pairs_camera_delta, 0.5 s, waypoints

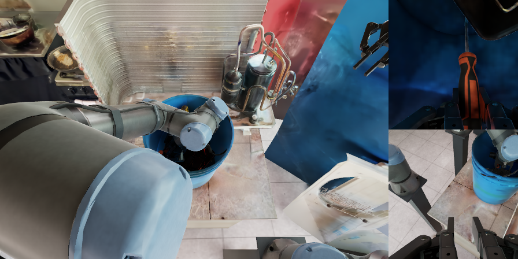R 420 -152 495, -55 72 42, -56 -69 45, 24. L -115 102 783, -61 55 57, 31 83 -47, 24. Camera 875, 2 -51 -86

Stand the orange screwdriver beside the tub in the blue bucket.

R: rotation rx=+0.1 ry=+0.2 rz=-0.2 grip=+1 | L: position x=-4 y=+7 z=+7 rotation rx=+0.9 ry=+1.5 rz=-1.3 grip=+21
